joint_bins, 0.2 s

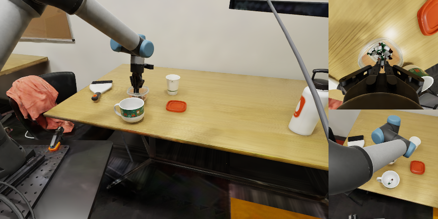R joints -218 -46 82 -113 -94 13, 582 -316 66, -23 8 -97, -76 -64 13, 10. Camera -357 -517 518, 85 4 -52, 4 -100 0

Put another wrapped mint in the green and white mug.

128 128 128 128 128 128 1
